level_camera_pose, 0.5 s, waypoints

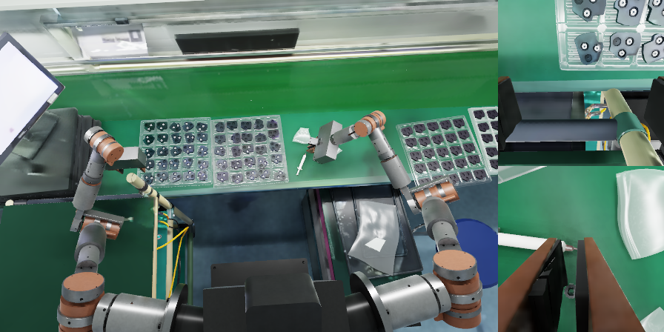R 242 1205 498, -42 90 12, 27 0 96, 7. L -431 1108 384, 2 100 0, 100 -2 6, 72. Camera 1263, -1 94 33, 100 1 0
R561801375458590512527500596007 L392777346502600500600498506072

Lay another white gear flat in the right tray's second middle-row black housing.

R514801377465590527562500579003
